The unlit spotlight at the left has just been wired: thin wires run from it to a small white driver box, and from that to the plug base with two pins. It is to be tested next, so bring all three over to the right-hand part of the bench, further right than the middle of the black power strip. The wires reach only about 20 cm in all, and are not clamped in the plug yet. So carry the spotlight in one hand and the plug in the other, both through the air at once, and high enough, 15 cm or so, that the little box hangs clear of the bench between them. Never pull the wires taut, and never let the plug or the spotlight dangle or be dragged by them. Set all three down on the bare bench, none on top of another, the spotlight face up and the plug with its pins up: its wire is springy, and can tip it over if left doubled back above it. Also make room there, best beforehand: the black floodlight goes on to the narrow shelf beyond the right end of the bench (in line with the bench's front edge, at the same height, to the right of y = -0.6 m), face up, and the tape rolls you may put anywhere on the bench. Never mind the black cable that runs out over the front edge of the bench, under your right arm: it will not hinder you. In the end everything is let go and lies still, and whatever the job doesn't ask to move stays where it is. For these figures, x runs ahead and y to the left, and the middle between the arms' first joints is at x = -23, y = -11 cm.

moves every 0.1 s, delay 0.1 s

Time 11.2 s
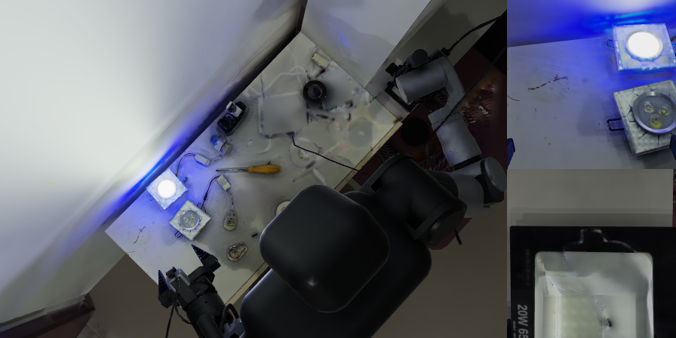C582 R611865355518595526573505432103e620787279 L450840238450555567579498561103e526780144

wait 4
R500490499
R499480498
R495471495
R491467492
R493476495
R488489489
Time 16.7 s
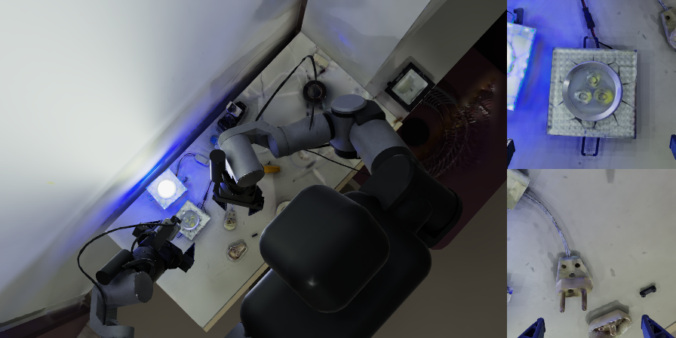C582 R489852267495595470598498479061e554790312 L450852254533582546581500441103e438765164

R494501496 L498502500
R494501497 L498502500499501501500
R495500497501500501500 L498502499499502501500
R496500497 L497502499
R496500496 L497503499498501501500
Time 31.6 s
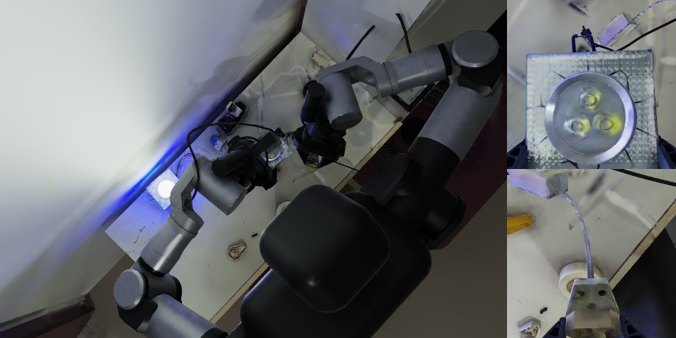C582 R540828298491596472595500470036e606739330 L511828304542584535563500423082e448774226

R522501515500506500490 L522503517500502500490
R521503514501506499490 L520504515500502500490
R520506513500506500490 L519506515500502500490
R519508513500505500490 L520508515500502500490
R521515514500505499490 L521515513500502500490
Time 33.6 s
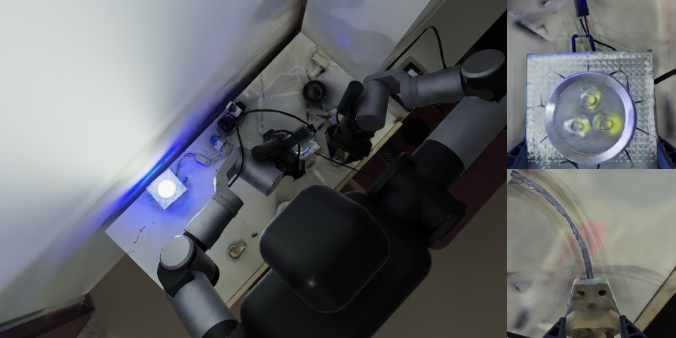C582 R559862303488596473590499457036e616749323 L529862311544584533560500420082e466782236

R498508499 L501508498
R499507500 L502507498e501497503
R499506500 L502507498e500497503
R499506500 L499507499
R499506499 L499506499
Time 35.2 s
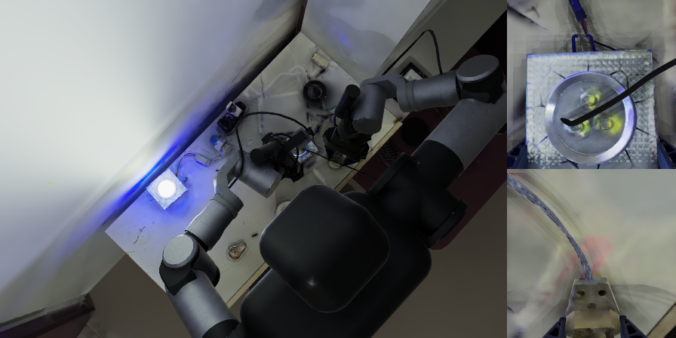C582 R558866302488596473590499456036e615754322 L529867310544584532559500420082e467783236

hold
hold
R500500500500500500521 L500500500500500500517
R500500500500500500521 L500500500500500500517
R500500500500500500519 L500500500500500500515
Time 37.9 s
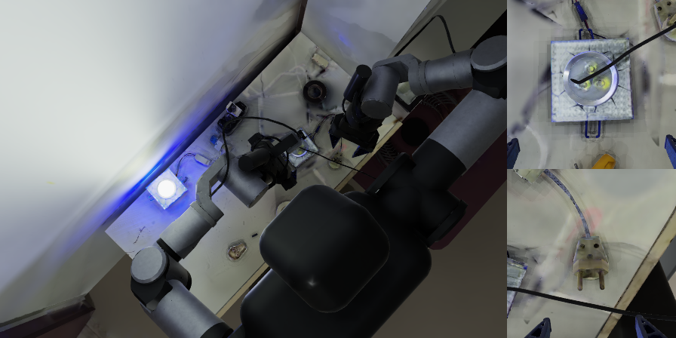C582 R560849307488596473590499457056e615734325 L521847304544584532559500420097e453775232

hold
hold
hold
hold
hold
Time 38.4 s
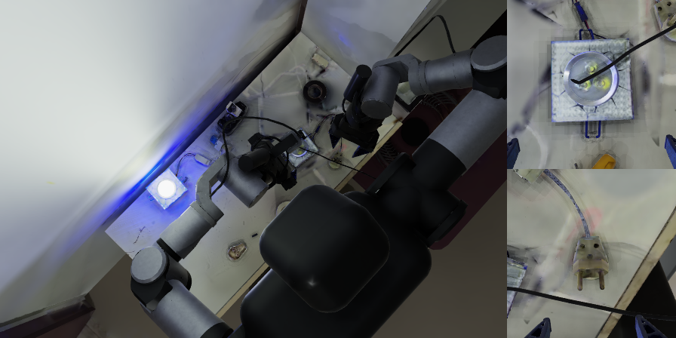C582 R560849307488596473590499457056e615733325 L521847305544584532559500420097e453775232

done
